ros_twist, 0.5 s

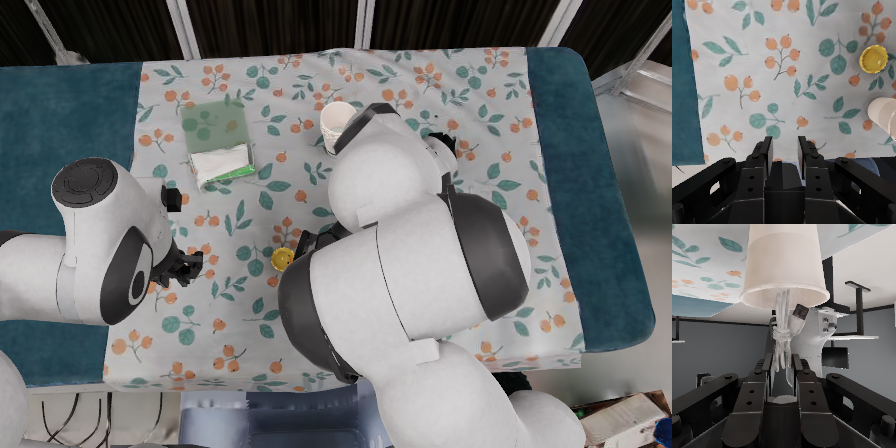R 302 -4 142, -63 72 -29, -76 -65 1, 16. L 308 191 188, -2 -5 -100, 3 -100 5, 24. Camera 30 -48 1080, 38 -2 -92, -1 -100 2

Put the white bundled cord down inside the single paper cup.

right_twist: {linear: {x: 0.000, y: 0.000, z: -0.021}, angular: {x: -0.01, y: 0.01, z: 0.00}}
right_gripper: {position: 0.000}
left_twist: {linear: {x: 0.000, y: 0.000, z: 0.000}, angular: {x: 0.00, y: 0.00, z: 0.00}}
left_gripper: {position: 0.023}
